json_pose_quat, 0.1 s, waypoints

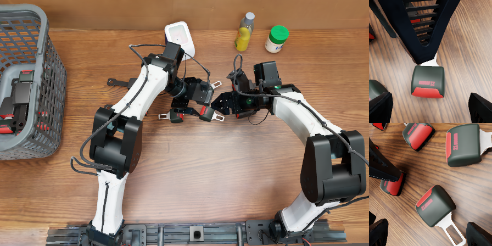R 397 -101 89, 25 63 -74, 35 -76 -54, 68. L 394 -28 93, -15 -65 -75, -94 34 -11, 67. Camera 35 46 888, 35 -3 -94, -4 -100 1
{"right": {"position": [0.397, -0.101, 0.089], "rotation": [0.317, -0.922, -0.131, -0.178], "gripper": 0.068}, "left": {"position": [0.394, -0.028, 0.093], "rotation": [0.259, 0.523, -0.775, 0.243], "gripper": 0.067}}

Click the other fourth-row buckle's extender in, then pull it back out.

{"right": {"position": [0.407, -0.138, 0.120], "rotation": [0.300, -0.940, 0.052, -0.156], "gripper": 0.073}, "left": {"position": [0.402, -0.050, 0.066], "rotation": [0.253, 0.520, -0.782, 0.232], "gripper": 0.068}}
